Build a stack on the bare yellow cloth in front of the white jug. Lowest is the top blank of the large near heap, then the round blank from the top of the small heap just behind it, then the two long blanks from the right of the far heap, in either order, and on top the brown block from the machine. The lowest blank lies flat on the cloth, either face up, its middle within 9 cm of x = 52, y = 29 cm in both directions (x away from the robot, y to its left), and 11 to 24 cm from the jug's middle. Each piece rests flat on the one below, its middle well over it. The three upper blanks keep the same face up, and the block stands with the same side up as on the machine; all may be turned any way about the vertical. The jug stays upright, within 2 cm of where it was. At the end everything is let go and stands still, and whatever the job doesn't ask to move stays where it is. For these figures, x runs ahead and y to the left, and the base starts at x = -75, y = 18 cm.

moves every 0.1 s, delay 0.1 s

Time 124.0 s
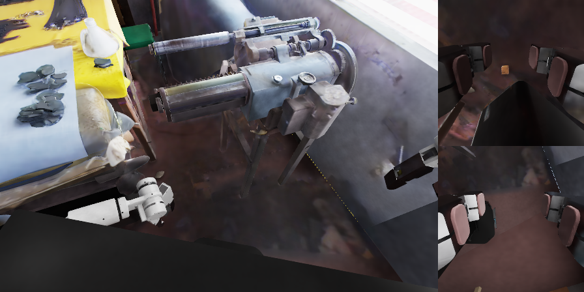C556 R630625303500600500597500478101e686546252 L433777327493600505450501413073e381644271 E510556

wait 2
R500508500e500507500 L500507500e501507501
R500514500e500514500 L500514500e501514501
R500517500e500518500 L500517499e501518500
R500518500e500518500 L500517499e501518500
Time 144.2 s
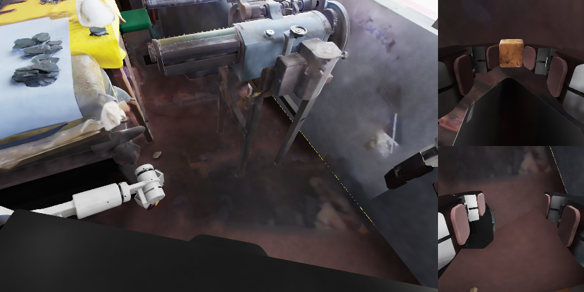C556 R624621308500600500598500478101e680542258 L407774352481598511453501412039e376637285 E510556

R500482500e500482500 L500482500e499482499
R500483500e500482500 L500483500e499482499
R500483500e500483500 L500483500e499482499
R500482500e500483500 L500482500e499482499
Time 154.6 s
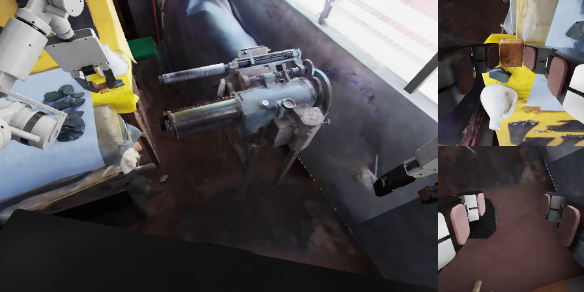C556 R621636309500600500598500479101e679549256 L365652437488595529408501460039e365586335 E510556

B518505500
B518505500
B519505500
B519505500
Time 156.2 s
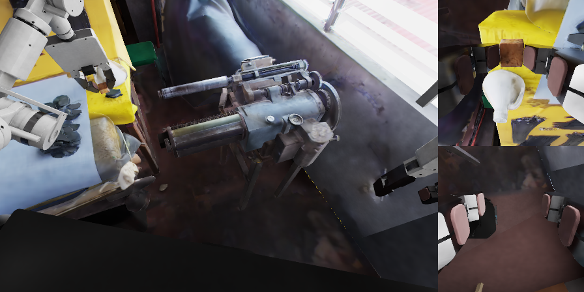C556 R624636305500600500598500478101e682549252 L369653435489595529408501461039e368587334 E510556

B519505500
B519506500
B514504500
B509503500
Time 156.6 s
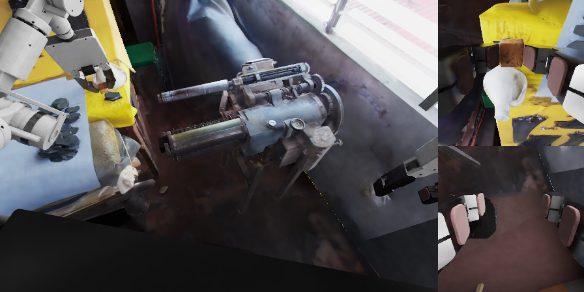C556 R626640307500600500598500479101e684553255 L370656435488595529408501460039e370590333 E510556

hold
hold
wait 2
L499504504
L499509508
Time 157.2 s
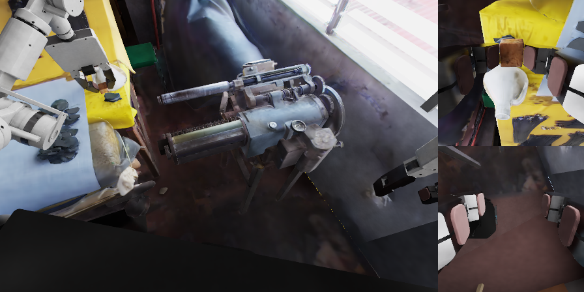C556 R627637304500600500598500479101e684550252 L371653433488595529408501461039e371587332 E510556

L498514511
L497517514501500500500
L497516510
L498515505
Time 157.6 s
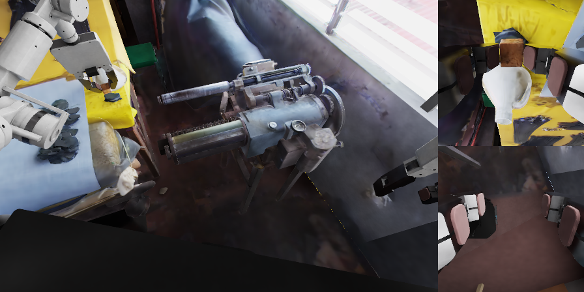C556 R627637304500600500598500479101e684550252 L370659439489595530408501461039e372587332 E510556

L500514503
L500514502
L500511501
L500507500
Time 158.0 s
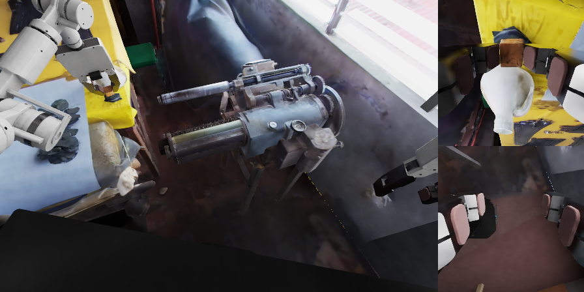C556 R627637304500600500598500479101e684550252 L369664440489595530408501461039e372588332 E510556

L500504500
hold
hold
hold
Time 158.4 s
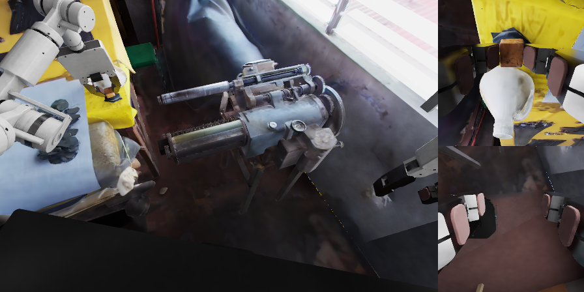C556 R627637304500600500598500479101e684550252 L369666440489595530408501461039e372589332 E510556

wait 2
L500501500
L500504500
L499505500499501500500
L499505500
L500506500
L500504500
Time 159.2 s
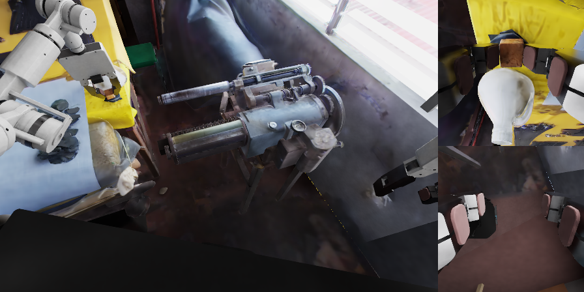C556 R627637304500600500598500479101e684550252 L369668440488595529408501461039e372589332 E510556

L500502500
hold
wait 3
L500500500500500501510
L501500500500500501510
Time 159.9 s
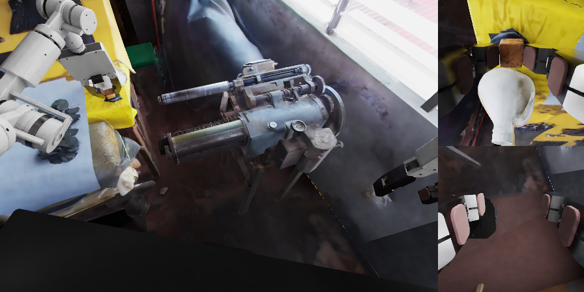C556 R627637304500600500598500479101e684550252 L369669441488595529408501461042e373589332 E510556

L501499500500500500511
L500498500500500500508
hold
L500499500
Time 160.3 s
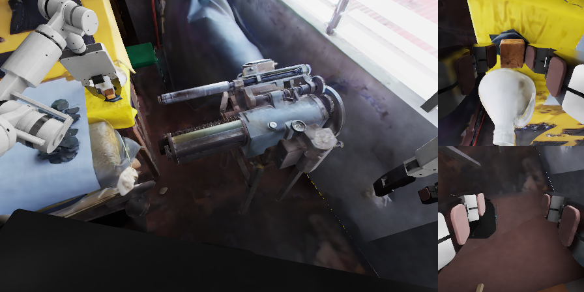C556 R627637304500600500598500479101e684550252 L369669441488595529408500462057e373589332 E510556

L500498500
L500497500
L500490499
L500484499
L500477500
L501472498
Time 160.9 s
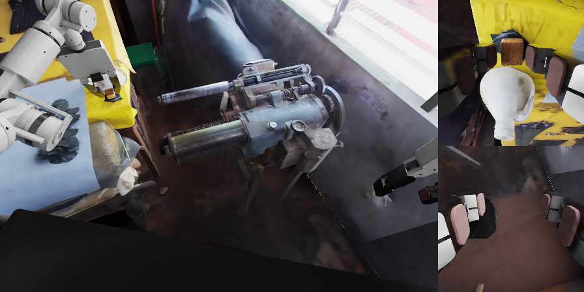C556 R627637304500600500598500479101e684550252 L370665440488595529408500462057e373588332 E510556

L502469490500500500509
L503470481500500500509
L505469472501500500507
L506469466501500500505
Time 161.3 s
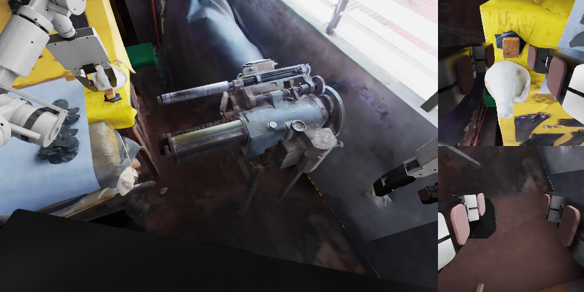C556 R627637304500600500598500479101e684550252 L371651434488595529408500462067e371586332 E510556

L504478471500500500506e488504493
L503484479e490501495
L500492490
L500498498
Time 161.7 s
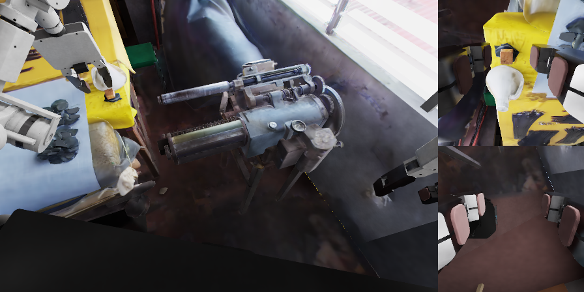C556 R627637304500600500598500479101e684550252 L373643423488595529408500462075e367588330 E510556

hold
hold
hold
hold
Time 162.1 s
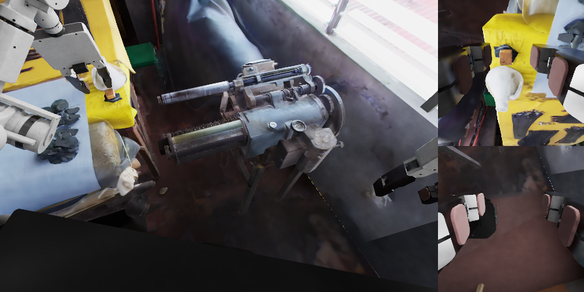C556 R627637304500600500598500479101e684550252 L373643422488595529408500462075e367588330 E510556

hold
hold
hold
hold
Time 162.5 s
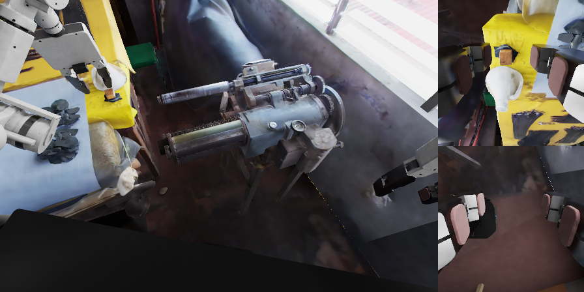C556 R627637304500600500598500479101e684550252 L373643422488595529408500462075e367588330 E510556

hold
hold
hold
hold
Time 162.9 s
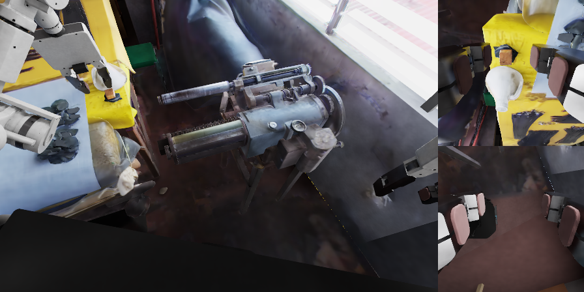C556 R627637304500600500598500479101e684550252 L373643422488595529408500462075e367588330 E510556

done
